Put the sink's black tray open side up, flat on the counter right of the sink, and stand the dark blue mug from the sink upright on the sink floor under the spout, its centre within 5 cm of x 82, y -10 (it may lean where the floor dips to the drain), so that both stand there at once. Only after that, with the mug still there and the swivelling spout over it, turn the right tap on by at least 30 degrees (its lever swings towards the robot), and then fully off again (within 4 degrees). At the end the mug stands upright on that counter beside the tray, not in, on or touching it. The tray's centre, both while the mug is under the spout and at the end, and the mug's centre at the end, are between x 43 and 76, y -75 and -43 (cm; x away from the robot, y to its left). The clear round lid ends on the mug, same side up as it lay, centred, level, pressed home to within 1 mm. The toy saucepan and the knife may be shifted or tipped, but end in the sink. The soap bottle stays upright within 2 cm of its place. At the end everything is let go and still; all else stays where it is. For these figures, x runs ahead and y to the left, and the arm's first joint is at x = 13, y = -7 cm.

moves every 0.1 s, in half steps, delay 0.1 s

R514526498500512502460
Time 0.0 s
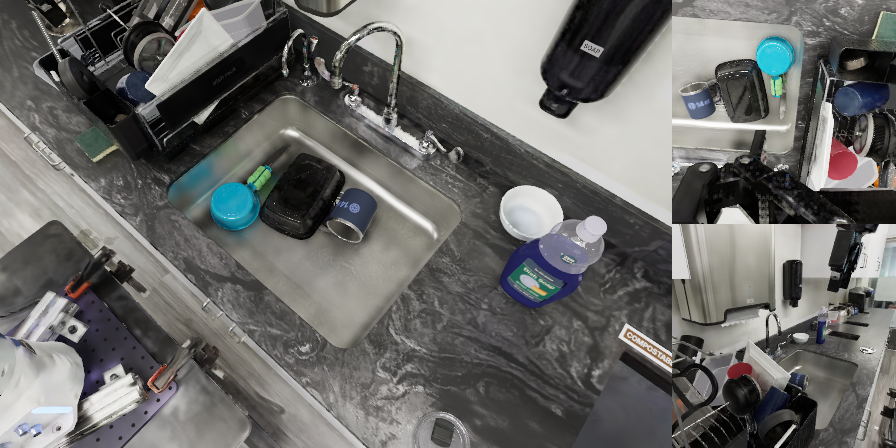C563 R406588366512598513419502559087e359520244

R528554496501522504460
R540576494503532504460
R547590493503536506460
R549594492503538506460
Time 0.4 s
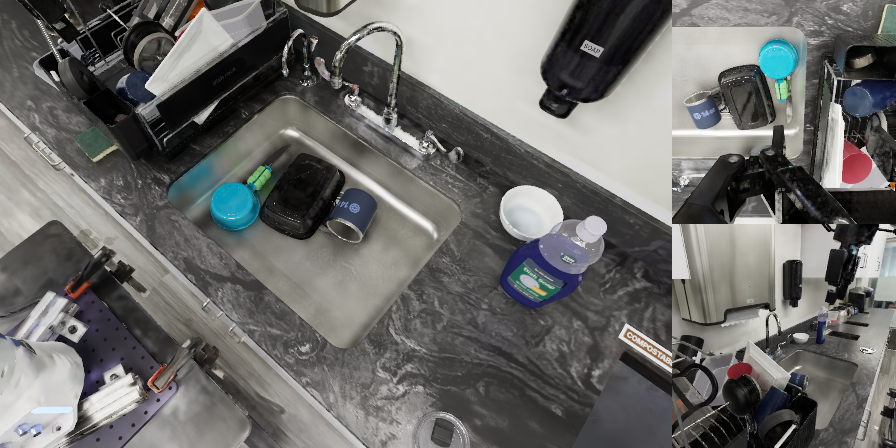C563 R409595366512599512426501567059e360519245

R547592491503538506460
R532564495503528504467
R530564495503528504477
R530566495505532503487
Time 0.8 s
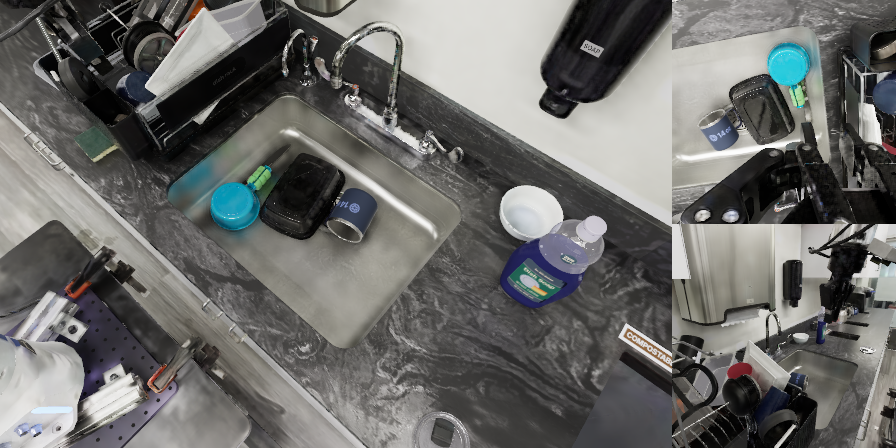C563 R416607364511599510437499578019e361517250

R535578493505536505500
R527564494503528504500
R529568492503528504500
R531572493503532504500
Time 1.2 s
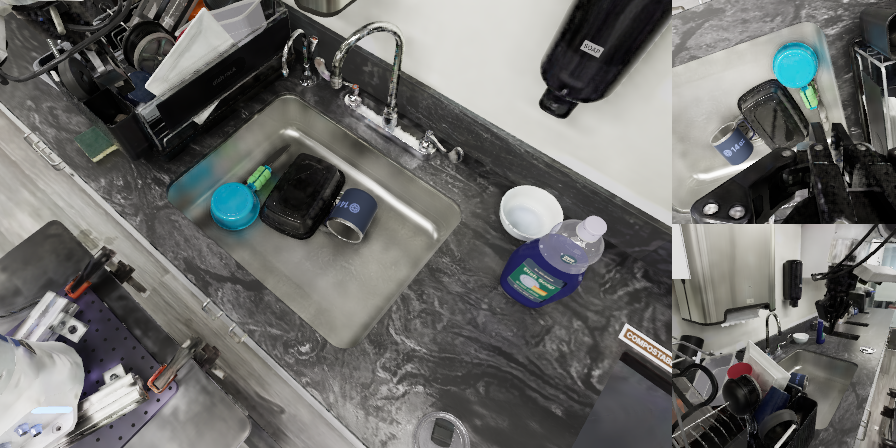C563 R421617364511599510449497586011e363516255

R537582492503536506500
R529566494503528506500
R531570493503528506500
R531574493503530506500
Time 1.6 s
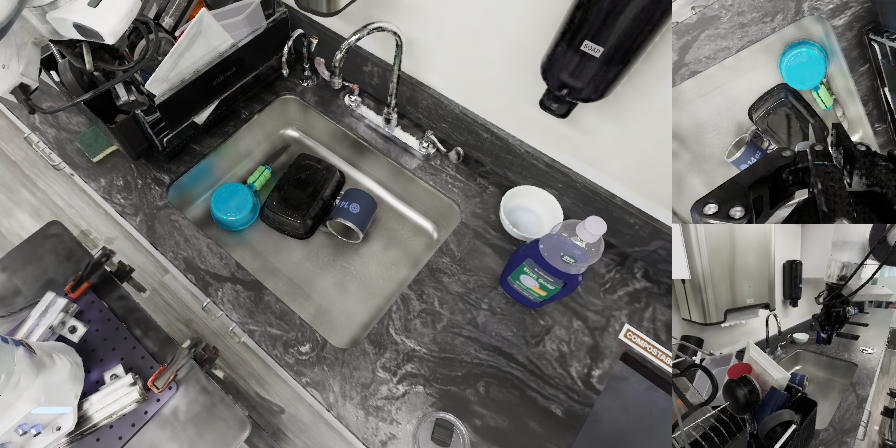C563 R426628362510599509462495592011e367515261

R535582491503536506500
R527566492503528504500
R529570494503528504500
R533574493503530504500
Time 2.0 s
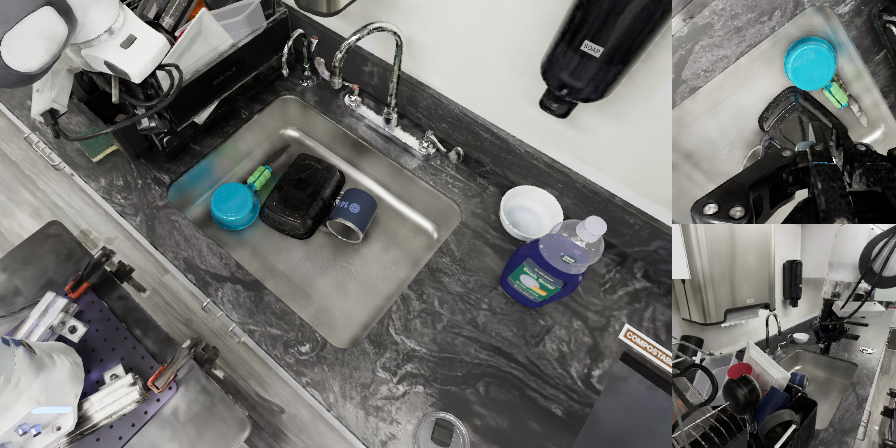C563 R430638361509599509476493597011e372514268

R539582490501534504500
R531566491500528502500
R533570491500528502500
R535574493500530502500
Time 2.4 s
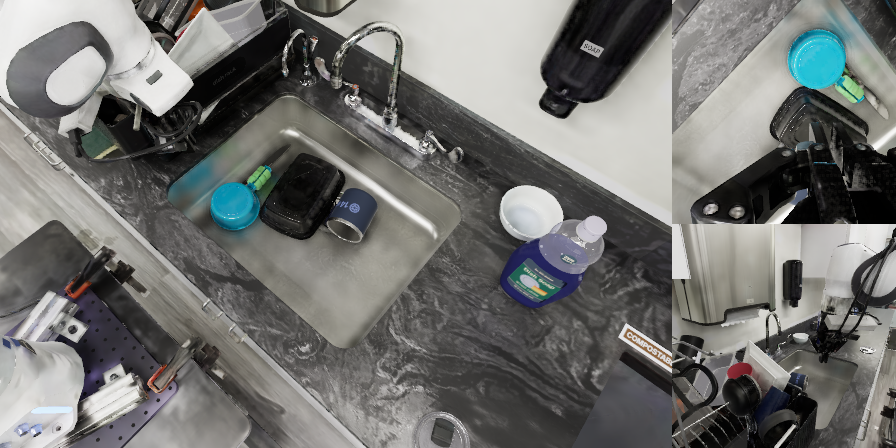C563 R435649360507599509491491599011e380514275

R539582490500534502500
R529564494500526502500
R530568495501526504500
R534572497503530504500
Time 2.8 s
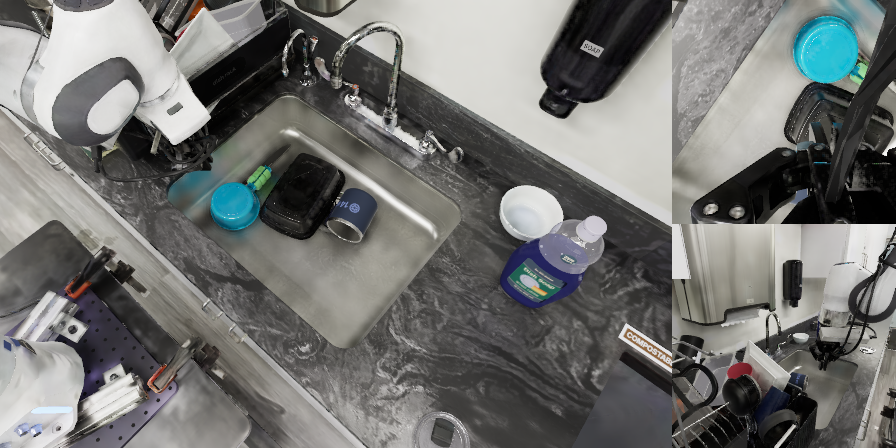C563 R439659358507599508506491599011e389516282

R542578498503534504500
R548586497503538504500
R552592498503540506500
R551590500503538506500
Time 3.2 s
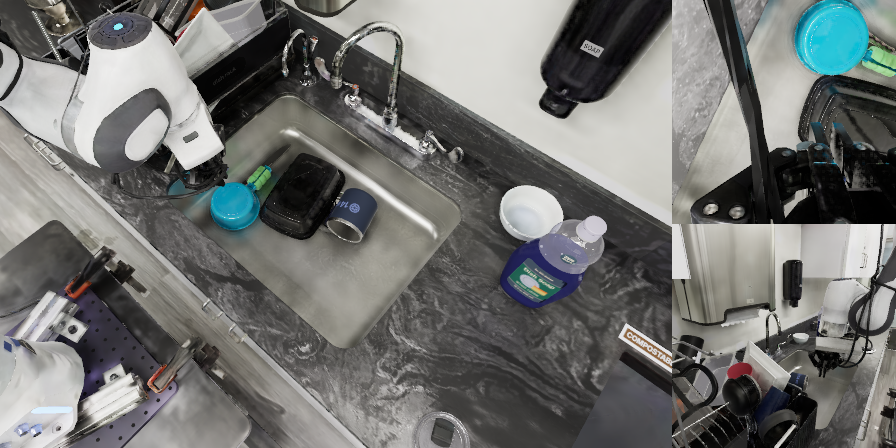C563 R444670356507599509523490597011e399519288

R547592503503538504500
R545592505503538504500
R542588508503536504500
R542588508503536504500
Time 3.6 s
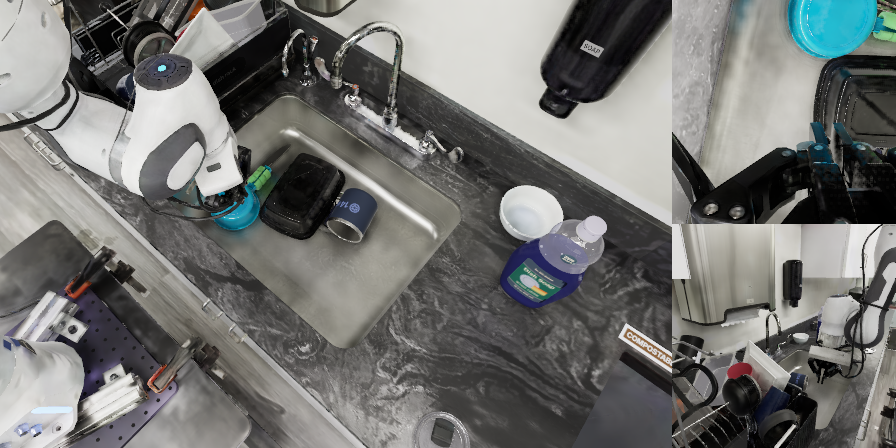C563 R451683355506599509542489590011e411526296

R545590505502538502500
R545588505502536502500
R533566507500526502500
R524560511500518502500
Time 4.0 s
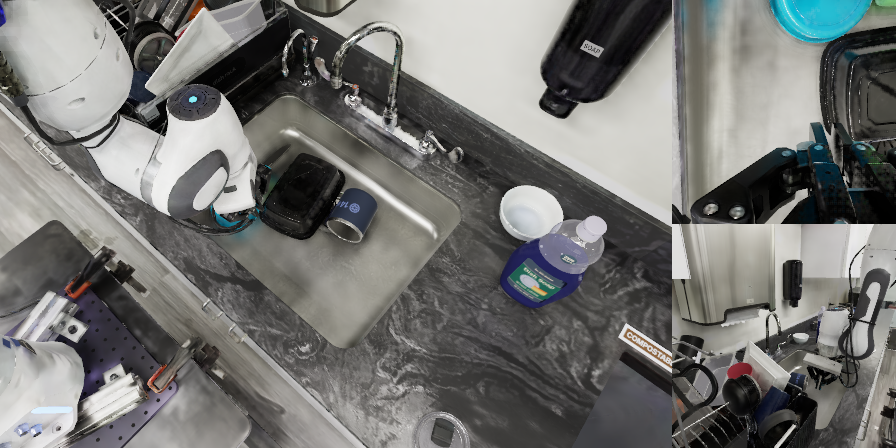C563 R457695354506599509557489582011e419534304

R519552515500512500500
R516548514500510500500
R512544514500508500500
R512540512500506500500
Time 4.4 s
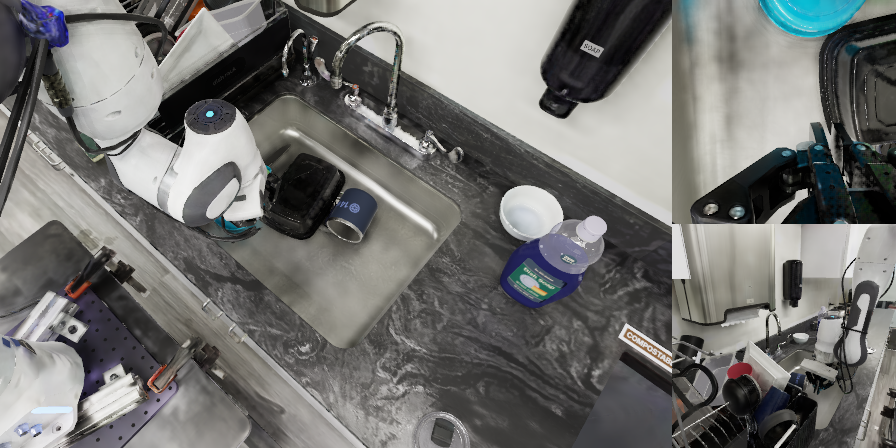C563 R459702355506599509561489579011e424541308

R512532510500506498500
R511528508500506498500
R509524507
R507524507
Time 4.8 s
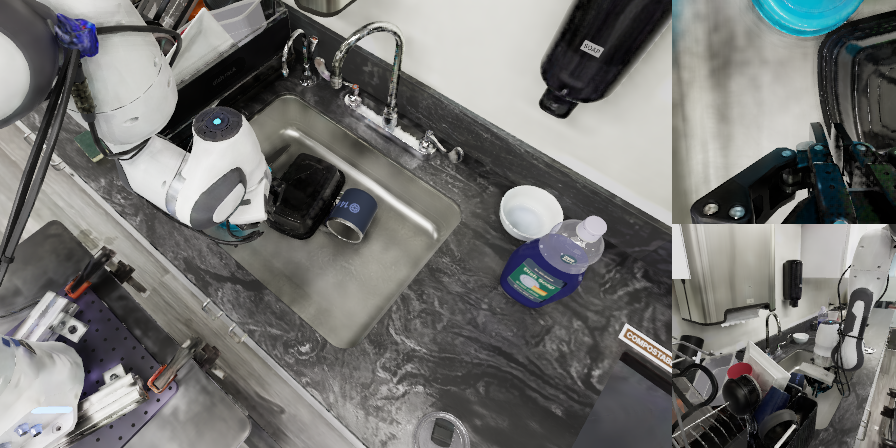C563 R460707356506599509562489578011e426545311

R507522505
R507518505
R507512503
R505508503
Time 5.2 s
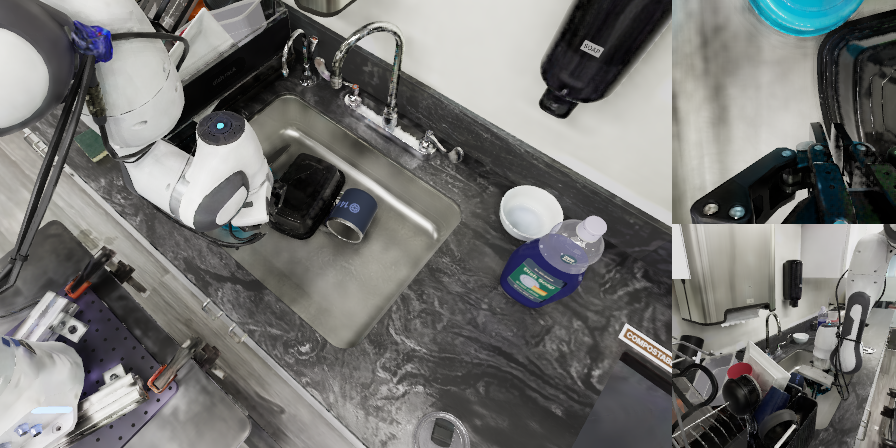C563 R461709356506599509562489578011e427547313

R505504503
R503502504
R502502502
hold
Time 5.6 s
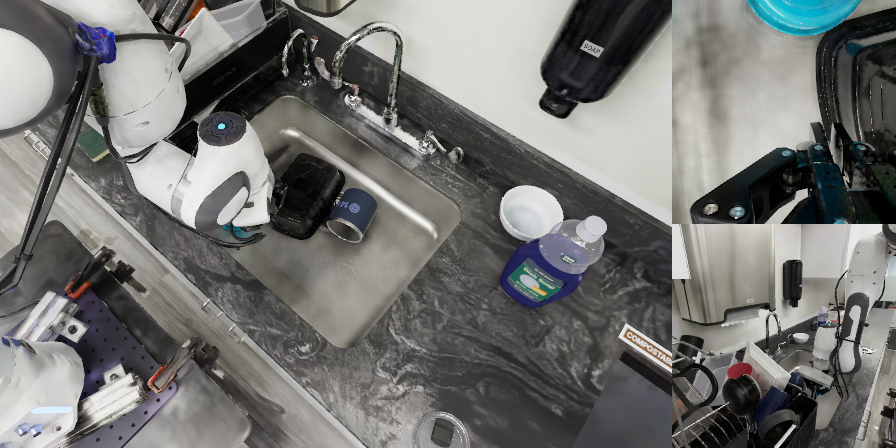C563 R461710357506599509563489577011e427548313

hold
hold
hold
hold
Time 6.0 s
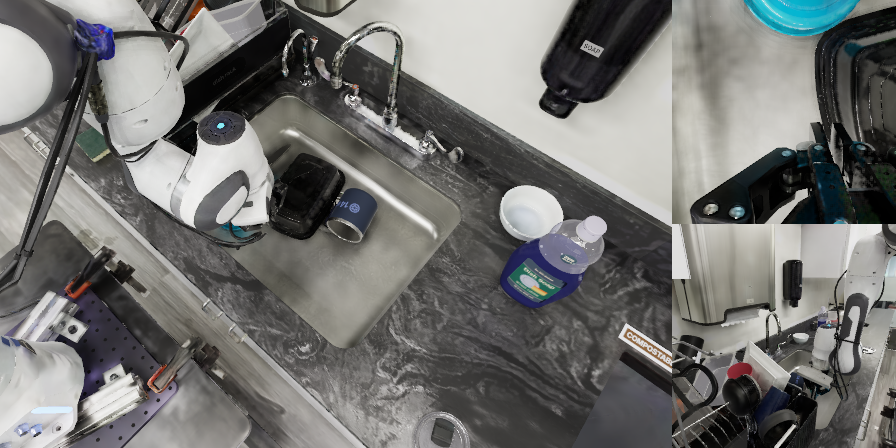C563 R461710357507599508563489577011e426548314

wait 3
R500530500
R500560500
R500588500
R500576500
R502572502
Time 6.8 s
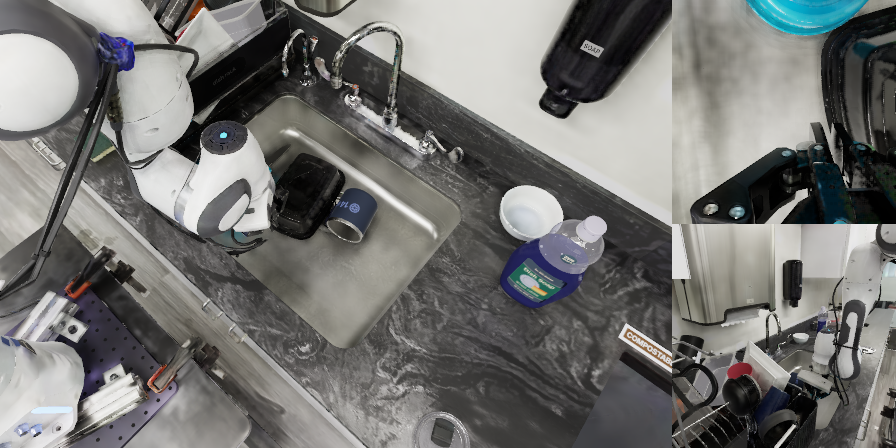C563 R461717356507599509564489576011e428553317

R505566505
R505548505
R505534505
R497518523
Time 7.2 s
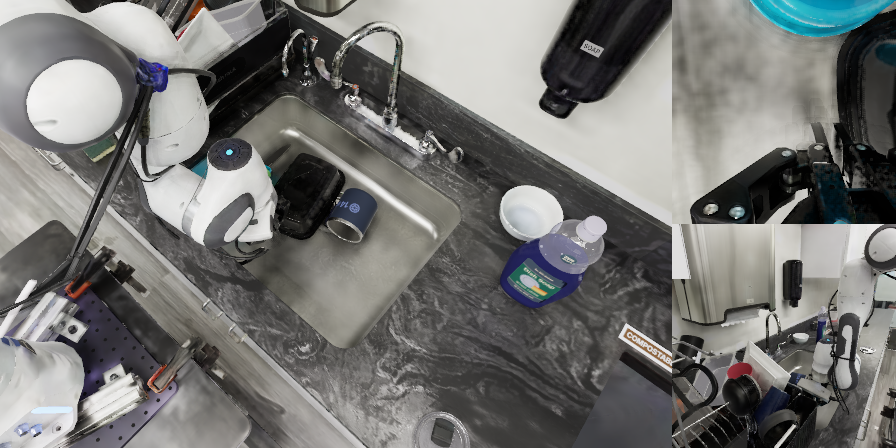C563 R461726356507599508564489576011e431561320

R492506542
R484500557
R477498564
R473500563
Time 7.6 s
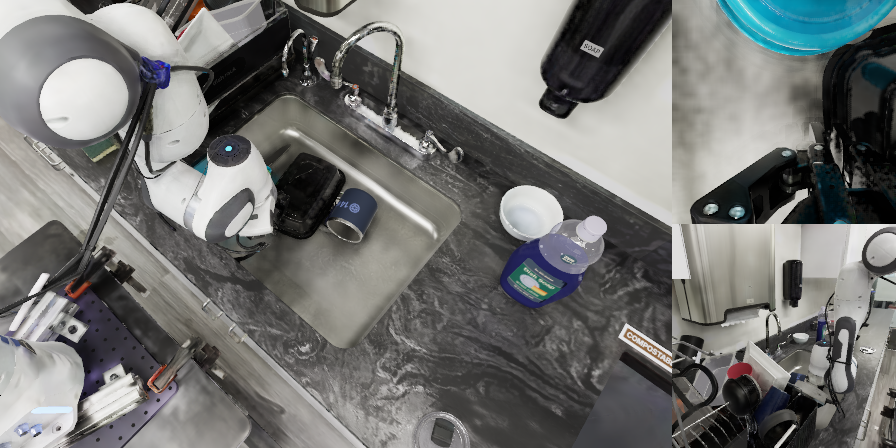C563 R460727362508599510563487576011e429564323

R475502560
R476502558
R478504556
R489504524498502502500
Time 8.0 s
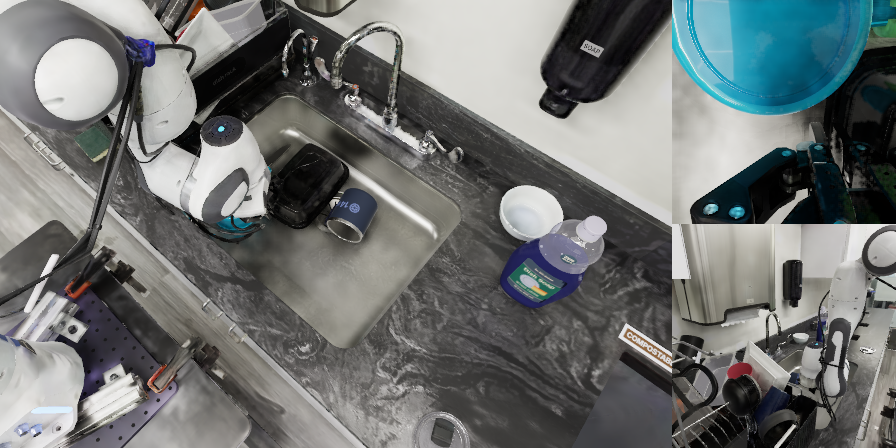C563 R457726371508599510563487577011e425564327

R503504491502502500500
R513504464504502497500
R517502453506502497500
R511500456
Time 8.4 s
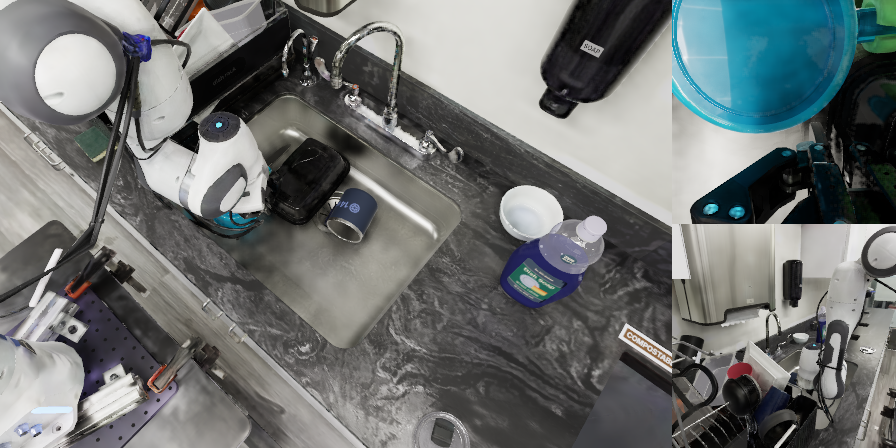C563 R457727373510599511564485576011e423565328

R508500472506498497500
R509498493508496497500
R507498503509494495500
R507500509509494495500
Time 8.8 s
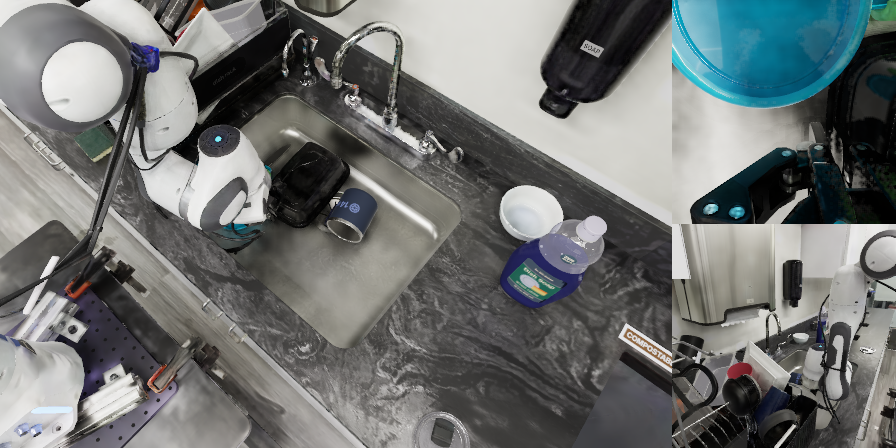C563 R459728370512598514565481574011e425566328

R509500507507494495500
R511500506505494495500
R514500510505494493500
R512502510505494493500
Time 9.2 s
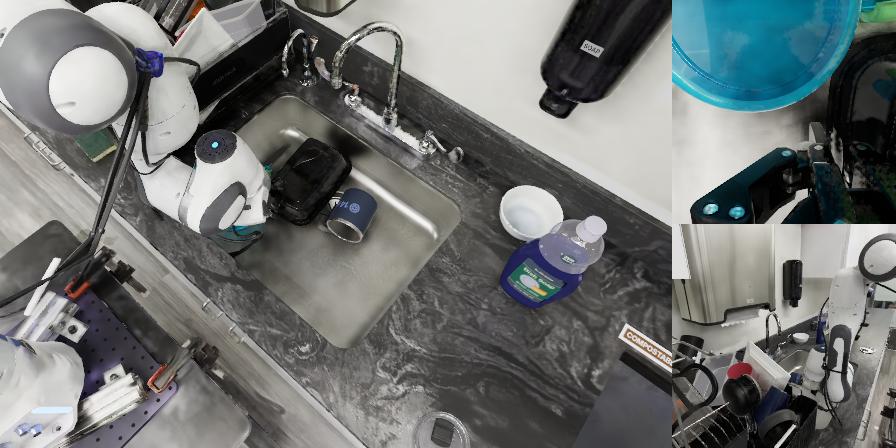C563 R460728371515597518564477573011e425568328

R509502509505494495500
R509500509503496495500
R509498509504496497500
R509496509
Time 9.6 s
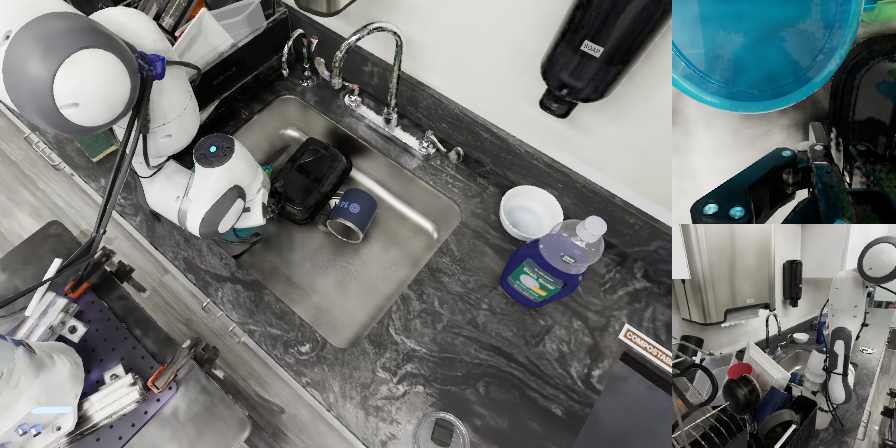C563 R461729372516597519564475573011e425569329

R509496509
R509496509
R509496509
R509496509
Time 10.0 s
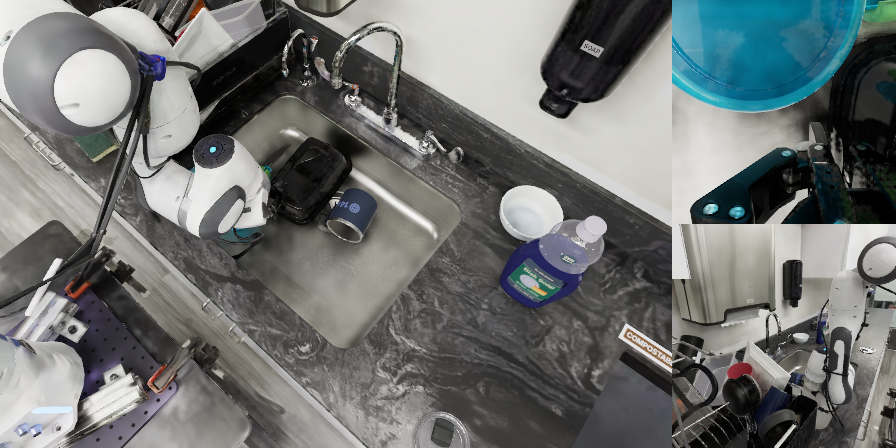C563 R461729372516597520563475574011e425569329

R509496509
R509496509
R507496509
R507496509
R507496509
R510478511505498495500
R510460511509494491500
R512438510512492488500
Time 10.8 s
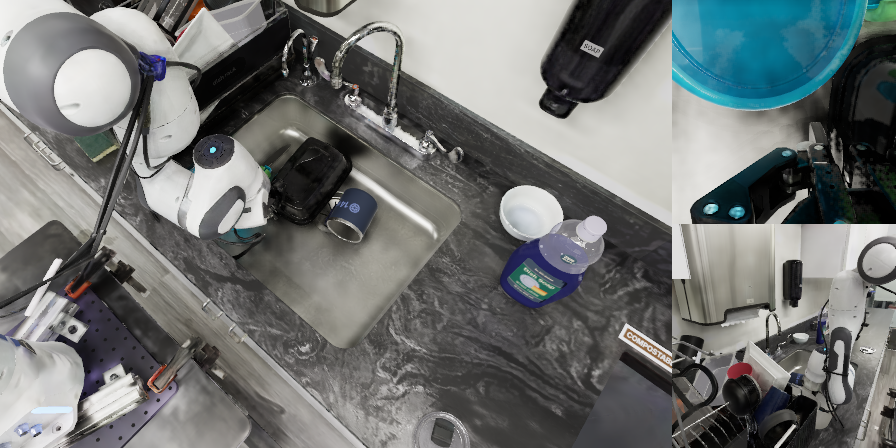C563 R461728371516597520562474574011e425569329

R512422512514492486500
R513402516516496485500
R513388518516498483500
R518378524518498483500
